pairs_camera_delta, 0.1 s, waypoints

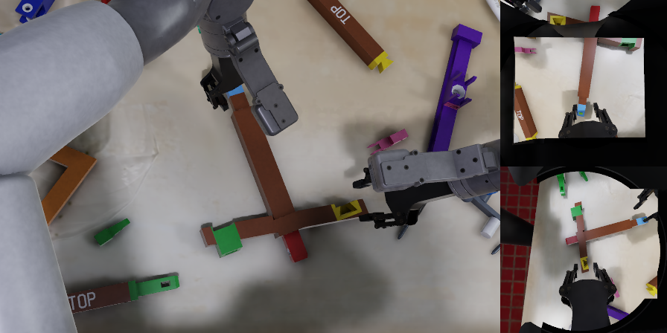R 159 47 799, -64 25 73, -15 -97 21, 39. L -18 -104 833, 7 37 93, -84 52 -14, 42. Camera 848, 18 -23 -96

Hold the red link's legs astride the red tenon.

R: position x=+26 y=-8 z=-13 rotation rx=-0.1 ry=+0.8 rz=+1.0 grip=+1 | L: position x=-16 y=-12 z=-3 rotation rx=+4.3 ry=+1.0 rz=-4.5 grip=-3
